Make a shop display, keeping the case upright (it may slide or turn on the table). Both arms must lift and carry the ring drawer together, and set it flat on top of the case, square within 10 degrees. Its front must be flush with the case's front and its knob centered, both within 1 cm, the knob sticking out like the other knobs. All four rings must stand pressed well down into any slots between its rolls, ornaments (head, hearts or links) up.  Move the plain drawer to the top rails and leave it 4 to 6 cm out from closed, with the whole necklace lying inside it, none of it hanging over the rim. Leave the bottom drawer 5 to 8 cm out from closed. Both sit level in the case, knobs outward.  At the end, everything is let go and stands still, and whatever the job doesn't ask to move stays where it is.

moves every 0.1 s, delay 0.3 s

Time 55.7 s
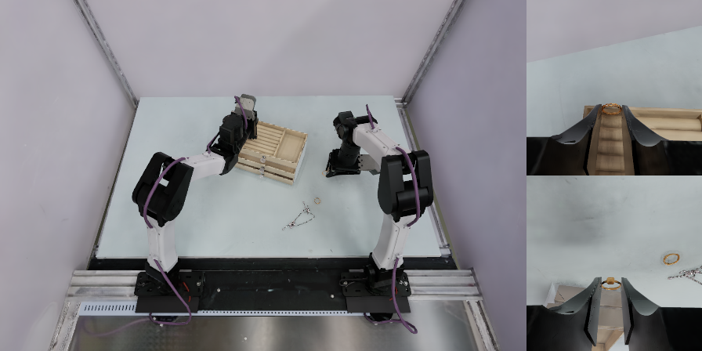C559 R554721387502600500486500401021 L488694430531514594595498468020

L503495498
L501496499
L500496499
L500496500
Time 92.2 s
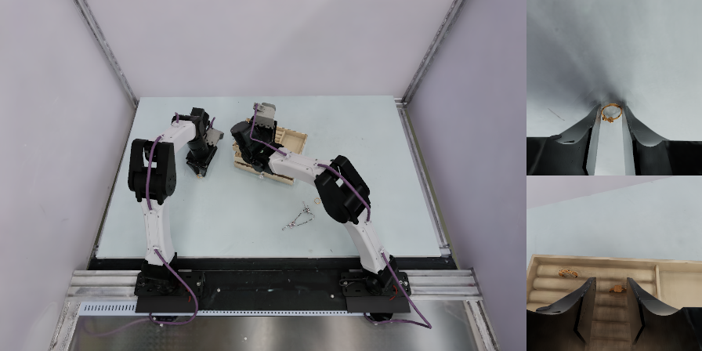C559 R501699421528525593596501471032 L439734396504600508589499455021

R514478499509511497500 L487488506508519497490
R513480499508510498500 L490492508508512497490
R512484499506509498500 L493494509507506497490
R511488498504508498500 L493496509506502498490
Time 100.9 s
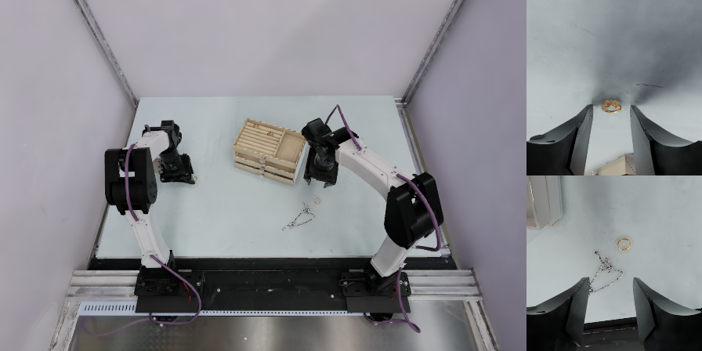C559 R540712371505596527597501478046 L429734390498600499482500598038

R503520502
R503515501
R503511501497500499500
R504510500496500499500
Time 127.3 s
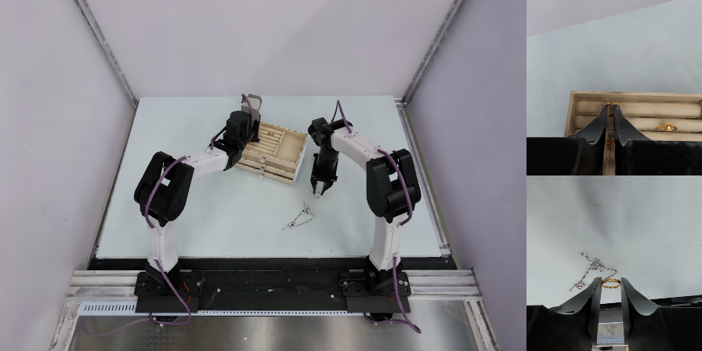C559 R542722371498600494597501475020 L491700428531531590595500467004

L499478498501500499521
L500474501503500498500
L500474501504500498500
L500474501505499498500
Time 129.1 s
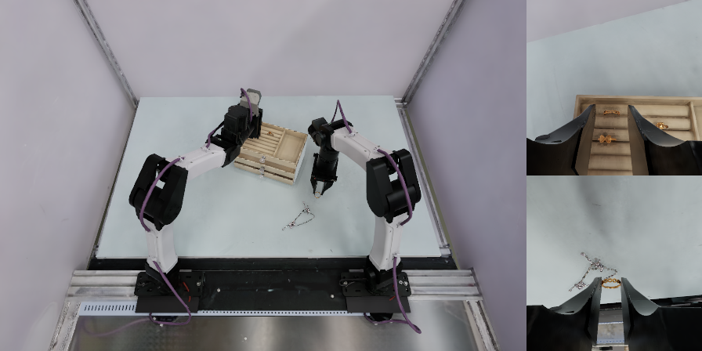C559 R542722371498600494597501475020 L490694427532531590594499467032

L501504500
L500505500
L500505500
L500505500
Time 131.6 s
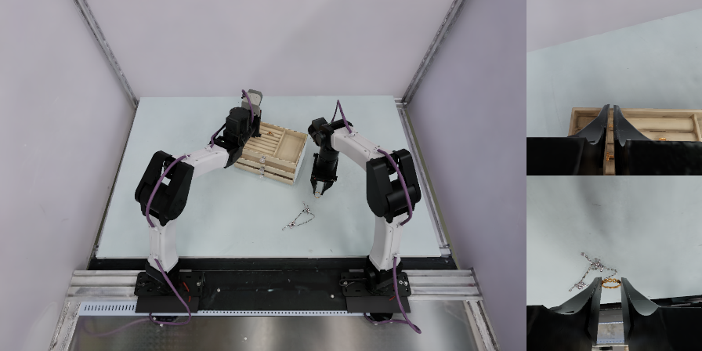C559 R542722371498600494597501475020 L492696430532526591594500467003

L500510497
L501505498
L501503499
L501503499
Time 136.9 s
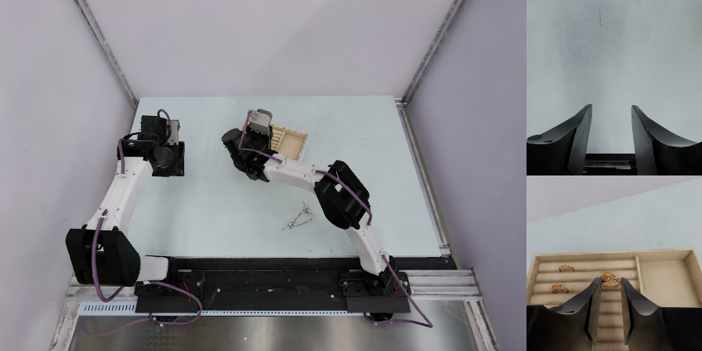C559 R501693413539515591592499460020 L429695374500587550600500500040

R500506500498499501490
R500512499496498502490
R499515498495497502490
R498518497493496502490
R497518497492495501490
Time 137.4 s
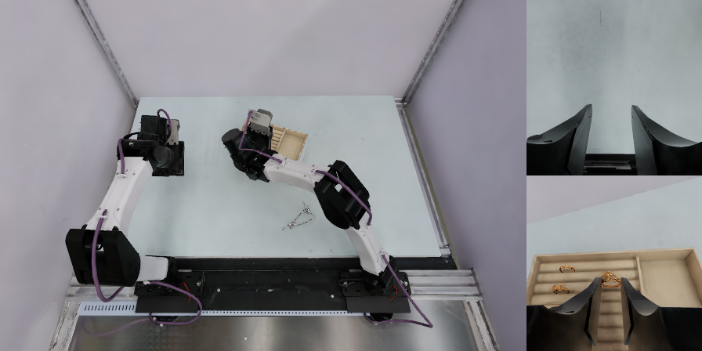C559 R501693413539515591592501460020 L429695374500586550600500500040

R497517497492495501490
R497516497492495501490
R497515498492495501490
R498515499492496501490
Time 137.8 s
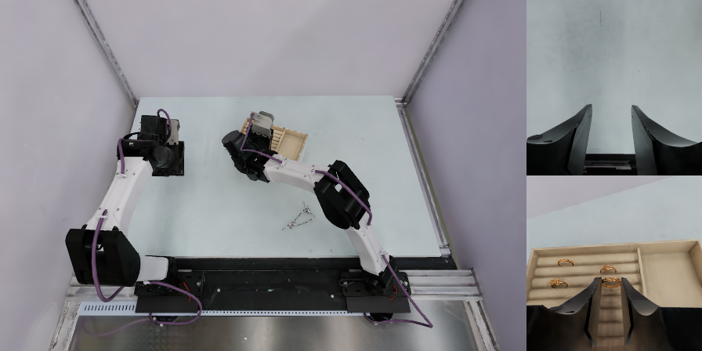C559 R501696412538518591592502461020 L429695374500586550600500500040

R499515499492496501490
R499515500492496501490
R499515500492496501490
R499516500492496501490
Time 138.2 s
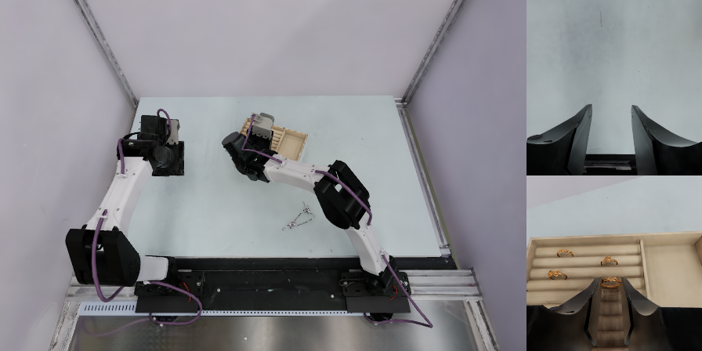C559 R501698411536522591593502463020 L429695374500586550600500500040

R499515499492496501490
R499513499493496500490
R500511500494497500490
R500509500494497499490
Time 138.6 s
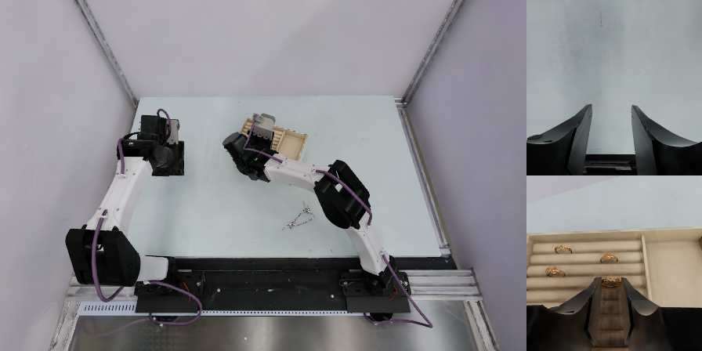C559 R500700411535525590593503464020 L429695374500586550600500500040

R501509500495497499490
R501508501495498499490
R501507501495498499490
R501507501495498499490
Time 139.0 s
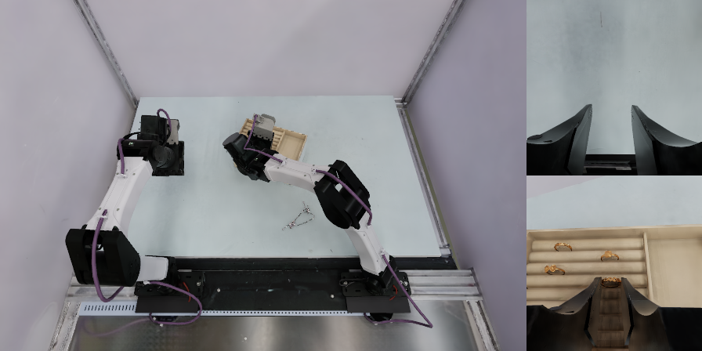C559 R500701410533527590593503464020 L429695374500586550600500500040

R501507501496498499490
R501506500497499499490
R502506500
R502506500
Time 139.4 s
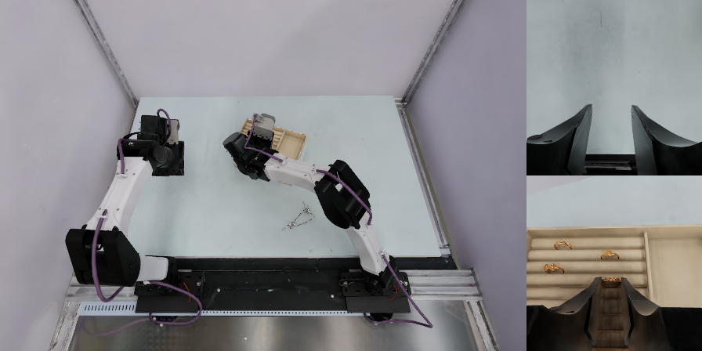C559 R500701410533528590594503465020 L429695374500586550600500500040

R502506500
R502505500
R501505500
R502505500
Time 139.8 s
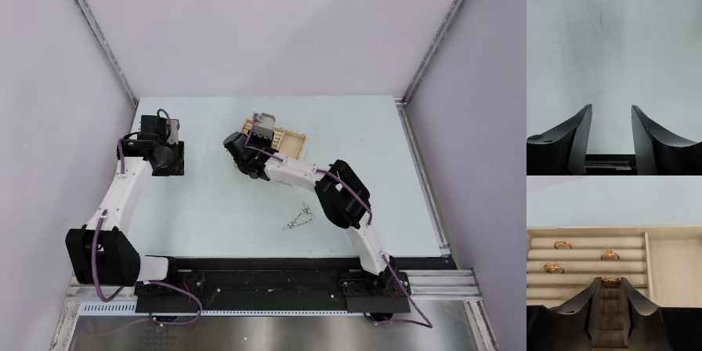C559 R500701411532529590594502466020 L429695374500586550600500500040

R502505500
R502505500
R502505500
R502504500499500499514
R502503500500500499512
R503500501501501498511
R504498500502502496500
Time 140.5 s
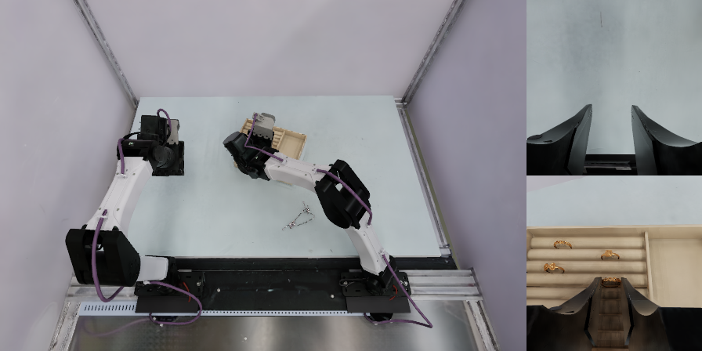C559 R500701411532529590594502466021 L429695374500586550600500500040

R505493499504503495500
R505489499506504494500
R505481500509505493500
R505474501512506492500
R505471503513508493500
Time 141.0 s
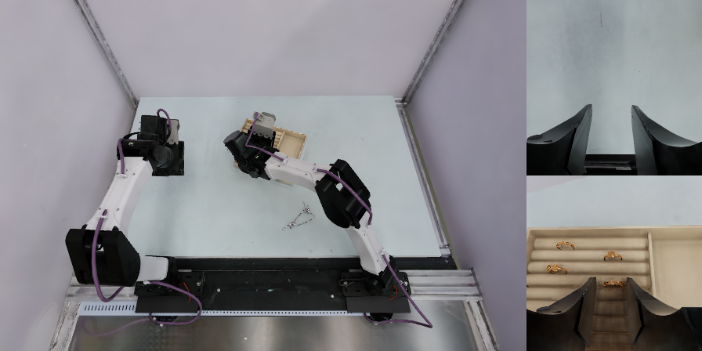C559 R500701411531530590594503467032 L429695374500586550600500500040

R505468504514508495500
R503469502513508497500
R502470501513507499500
R502472500512507500500
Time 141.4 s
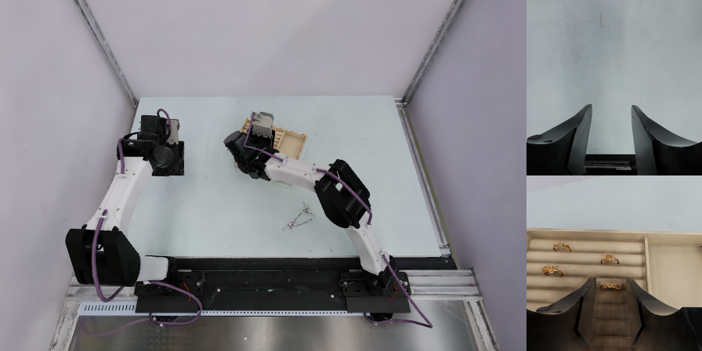C559 R500701412532527591594498467032 L429695374500586550600500500040

R501474500511507501500
R502477498510506501500
R501477498510506501500
R501479498509506502500
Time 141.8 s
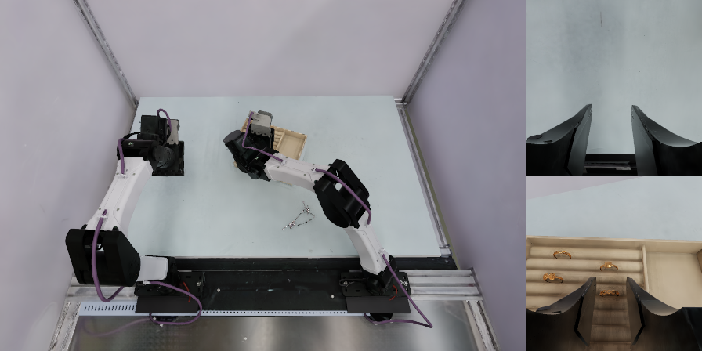C559 R501699413534523591594495466032 L429695374500586550600500500040

R501482498508505502500
R501485499506504502500
R499488499505502502500
R498492498503501502500
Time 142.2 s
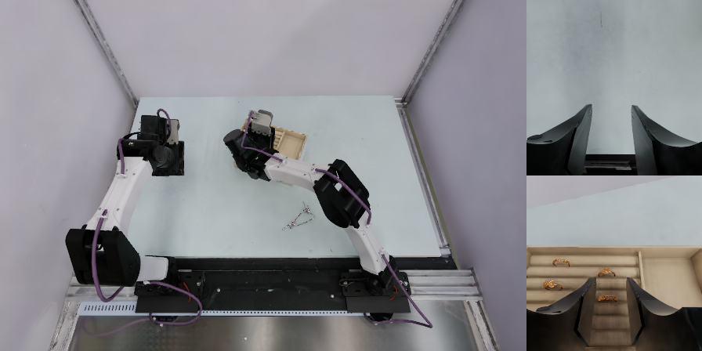C559 R502697413537519591593496463032 L429695374500586550600500500040

R498495499
R500497499
R500498500
R500498500
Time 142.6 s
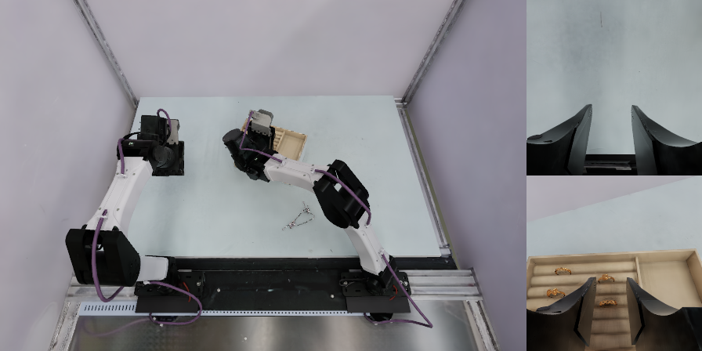C559 R502694413540515590592499460032 L429695374500586550600500500040

R500498500
hold
R500498500
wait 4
R503486498497499498500
R505473495495499495500
R489452499496491501500
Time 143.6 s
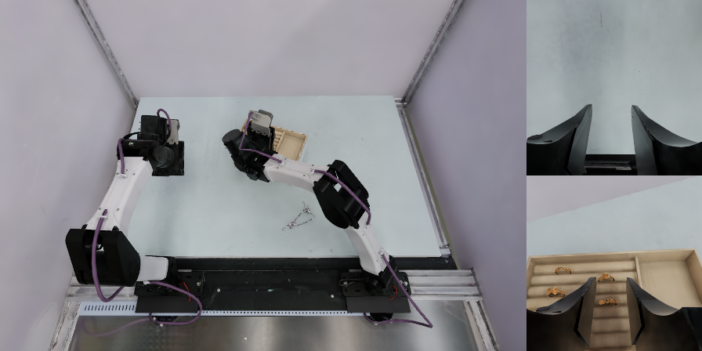C559 R502694413540515590591499459032 L429695374500586550600500500040

R470436503499482508500
R473449490495468508500
R482470475490457503500
R492495461486449497500
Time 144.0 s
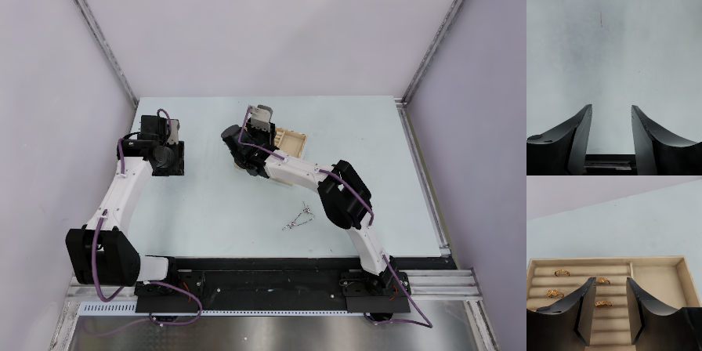C559 R502687412538517591592497462032 L429695374500586550600500500040

R491506458485444496500
R490515461486442495500
R492522462486442494500
R494526461487442492500
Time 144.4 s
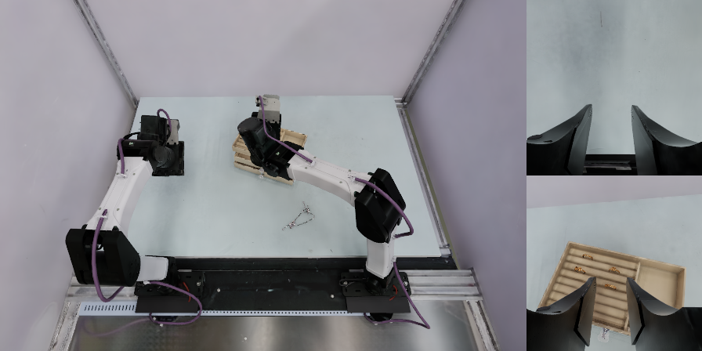C559 R500676405510526596599500490032 L429695374500586550600500500040

R494527457488441491500
R498530454489441489500
R502533452489441487500
R505536451490441486500
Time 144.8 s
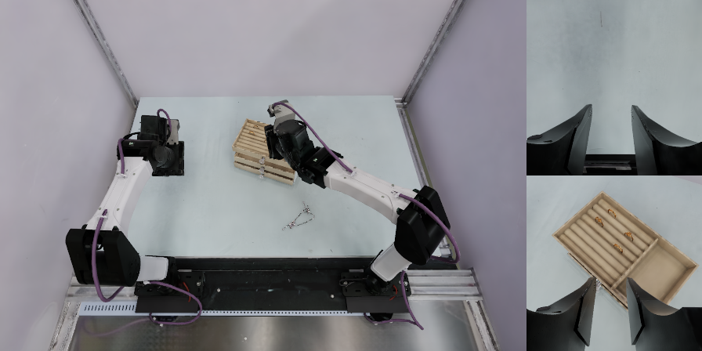C559 R504679391461543582590500543032 L429695374500586550600500500040

R508538450491442485500
R510537451493442485505
R510534453495443486505
R508531459497443487506
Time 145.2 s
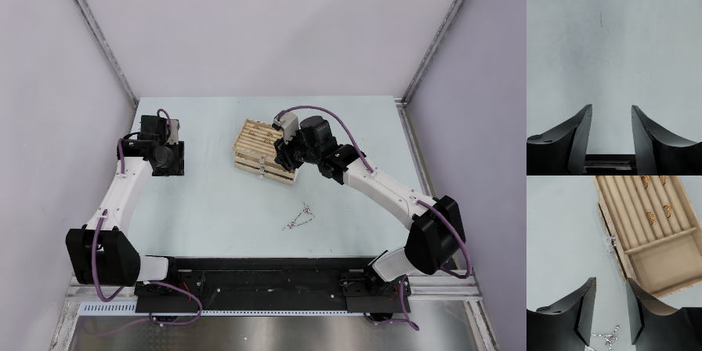C559 R508685380435557550560498580032 L429695374500586550600500500040

R507532463499444487500
R507535465500444487500
R508536466501445487500
R505538468504446488500
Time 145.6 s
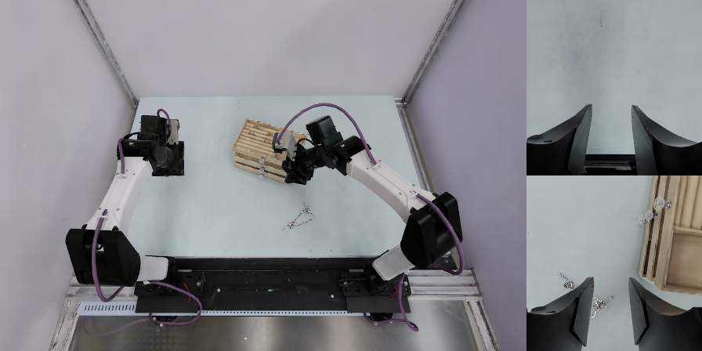C559 R513693368430570514516496599038 L429695374500586550600500500040

R502541469505447489500
R496545468505453492500
R492548470505459494500
R499552468500472495500
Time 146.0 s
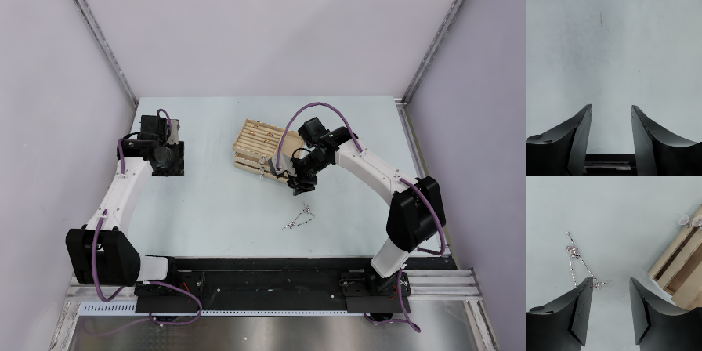C559 R517702361442580486469494595038 L429695374500586550600500500040

R508557464495482495500
R510549473494490496500
R506537483495494498500
R499521494498496500500
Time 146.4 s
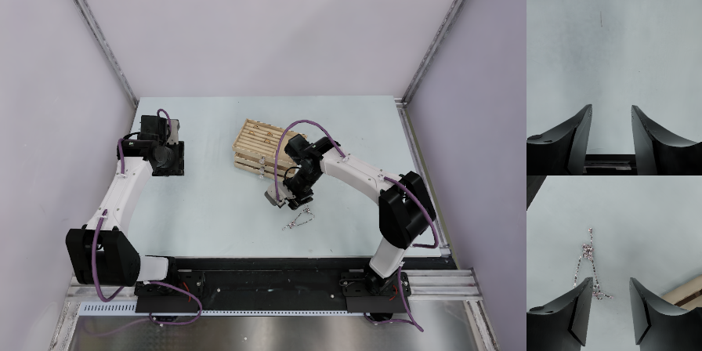C559 R516711353454584473438492578038 L429695374500586550600500500040

R497515497498497501500
R498513496497497501500
R498513495496497500500
R499513494496497500500
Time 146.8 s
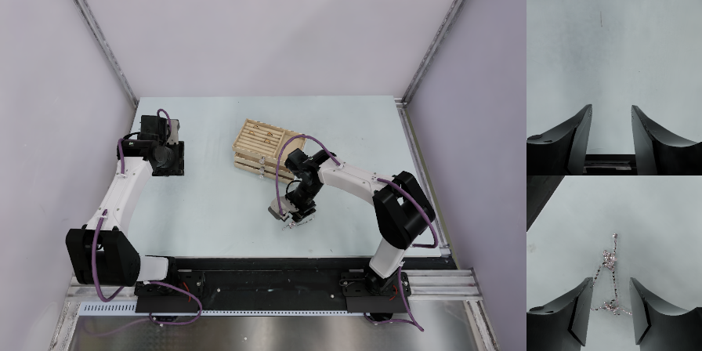C559 R519721346460586467434497575038 L429695374500586550600500500040

R499513494496497500500
R499513494496497500500
R499510494496498500500
R498504496497499501500
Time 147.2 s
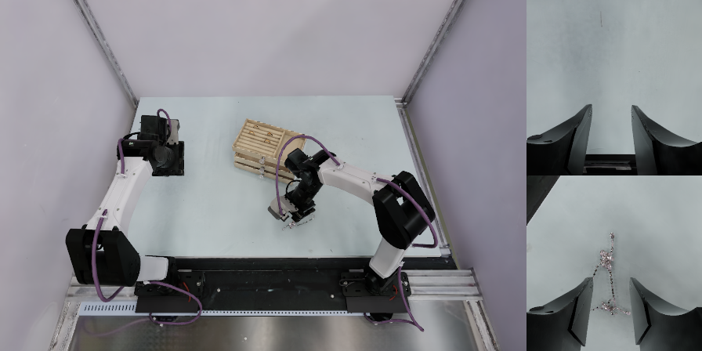C559 R519721347460586468433497574038 L429695374500586550600500500040

R497499497
R497498498
R498498498
R499498499
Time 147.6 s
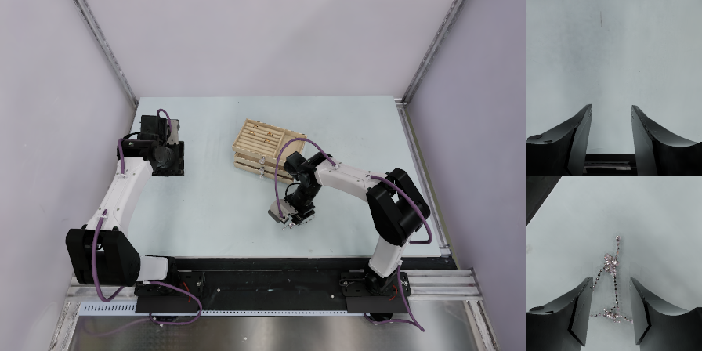C559 R519724346462585465432500573038 L429695374500586550600500500040

hold
hold
hold
R499504503502500500500
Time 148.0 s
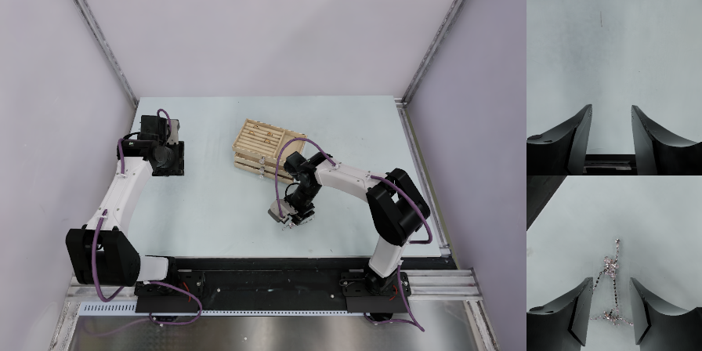C559 R519724345460584464432499573038 L429695374500586550600500500040

R497509506503500501500
R498514506
R500519505
R501520503
R502520502500500499500
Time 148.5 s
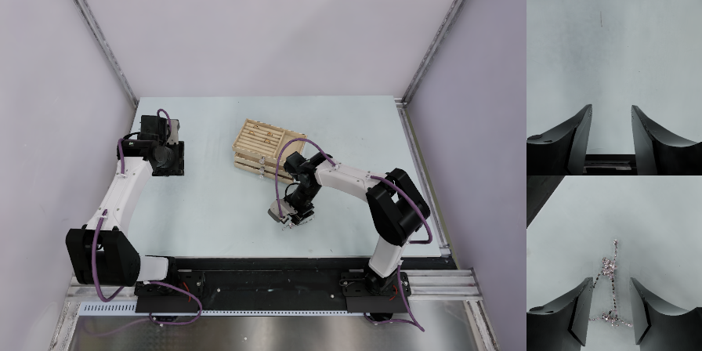C559 R518725346460584464432498573038 L429695374500586550600500500040

R503517501
R503514501500500499500
R503510500
R502506501
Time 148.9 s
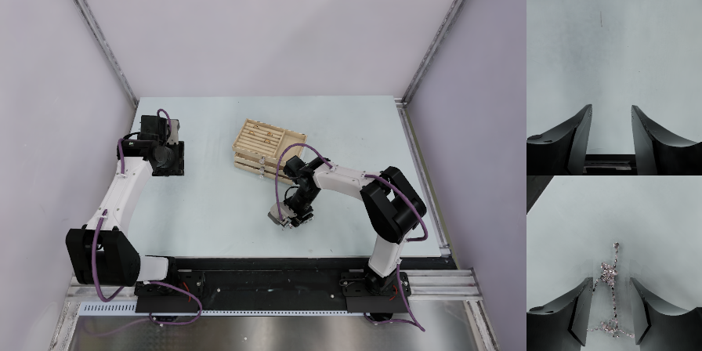C559 R518730345460584464432498573038 L429695374500586550600500500040

R502504501
R502503501
R502503501
R502503501
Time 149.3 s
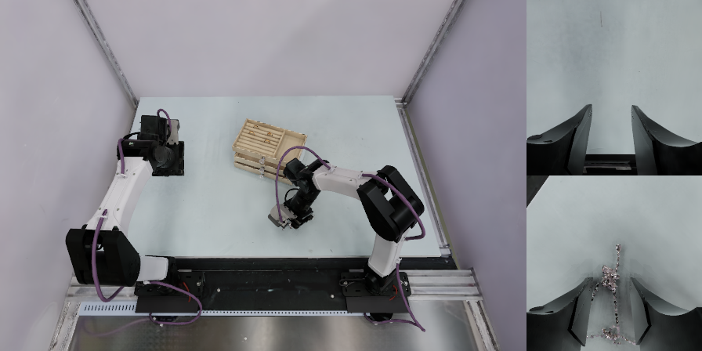C559 R519732345460584464431499573038 L429695374500586550600500500040

R502503501
R502502500
hold
hold
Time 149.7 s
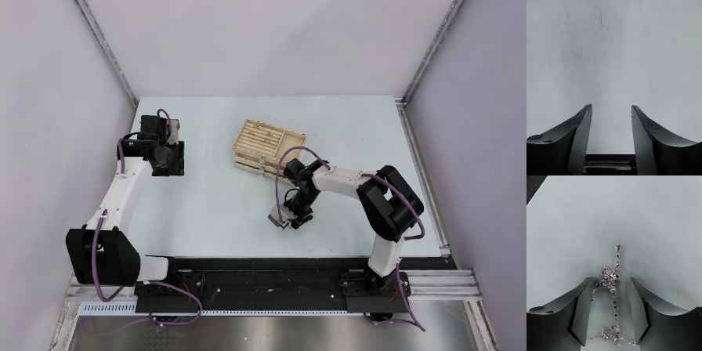C559 R519733345460584464431499573038 L429695374500586550600500500040

hold
R501500500500500499461
R501500500500500499461
R500500501500500499474
R501500501500500499486
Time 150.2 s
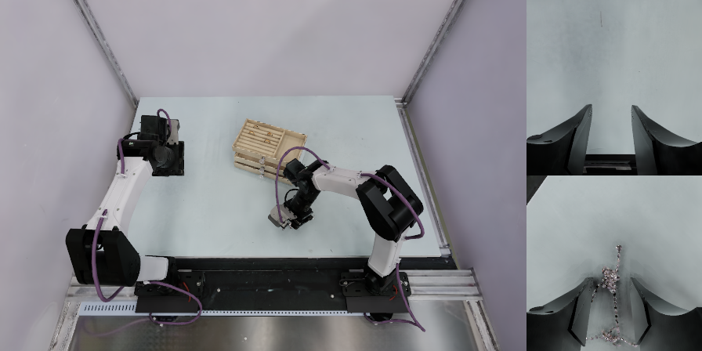C559 R519733345460584464431499573032 L429695374500586550600500500040

R503500498499500498486
R505500496498500497486
R506494494497500497490
R507487494497500496490
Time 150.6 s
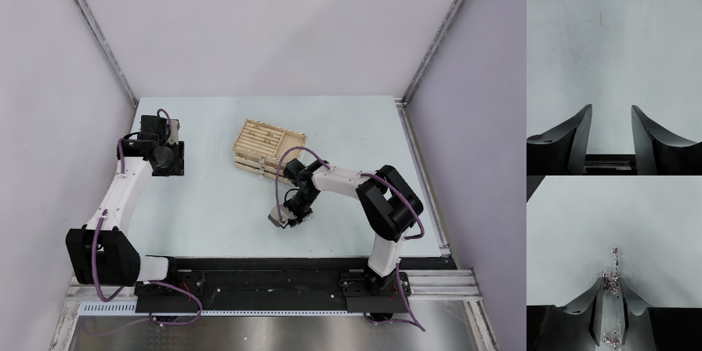C559 R519733345460584464431498573015 L429695374500586550600500500040

R509479491496500496490
R508470491496499496490
R507457497498499498490
R506446500
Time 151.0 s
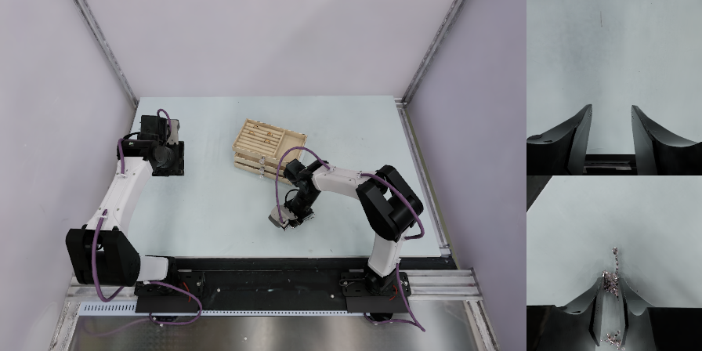C559 R520733344462584462431502573015 L429695374500586550600500500040

R508438505
R511435508502499501490
R513437512502500501490
R514441513503501501490
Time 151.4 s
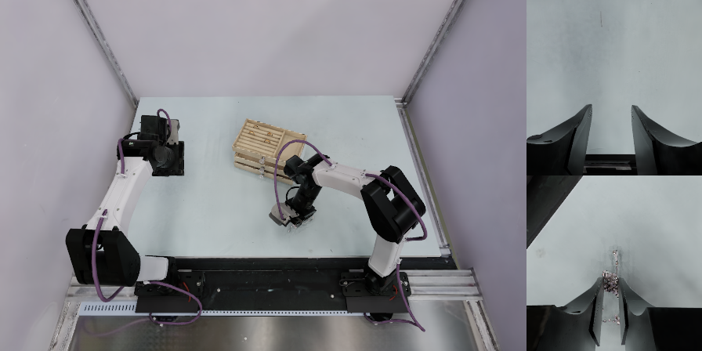C559 R521725342465584458430506571015 L429695374500586550600500500040

R512450512503501502490
R510457511504501502490
R508469506504501502490
R506477502503501501490
